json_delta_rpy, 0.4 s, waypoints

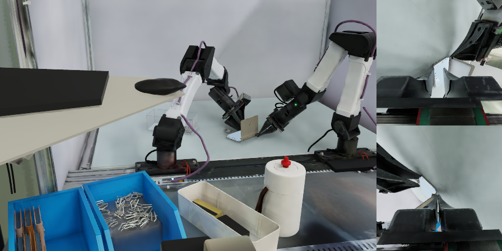R 225 -80 18, 45 53 -72, -47 -54 -70, 0. L 292 -26 24, -45 -63 -63, -54 -37 75, 23. Camera -1033 393 534, 93 -14 -35, -15 -99 0

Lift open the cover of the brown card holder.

{"right": {"position": {"x": 0.2, "y": 0.1, "z": 0.4}, "rotation": {"roll": 0.0, "pitch": 0.3, "yaw": 0.0}}, "left": {"position": {"x": -1.2, "y": -0.9, "z": 4.4}, "rotation": {"roll": 1.6, "pitch": -0.4, "yaw": -0.5}, "grip": 0.27}}
